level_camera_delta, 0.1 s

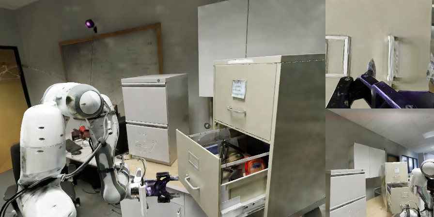R 43 548 708, 100 2 3, -2 100 -3, 83. Camera 761, -1 24 97, 100 6 0

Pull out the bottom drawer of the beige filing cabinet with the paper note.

R489490499503500498504
